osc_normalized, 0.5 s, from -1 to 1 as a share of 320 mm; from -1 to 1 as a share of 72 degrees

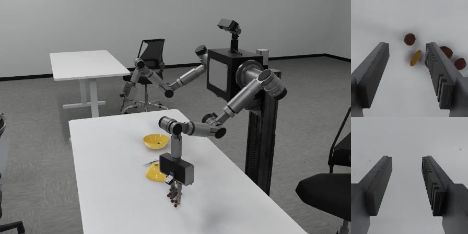R 547 -388 153, 42 0 -91, -1 -100 0, 24. L 507 486 48, 1 1 -100, 39 -92 -1, 29. Camera 940 1680 869, -32 -88 -34, -94 34 0

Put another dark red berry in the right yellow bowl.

[0.000, 0.000, 0.000, 0.000, 0.000, 0.000, 0.45, 0.007, -0.005, -0.064, 0.000, -0.002, -0.002, 0.53]
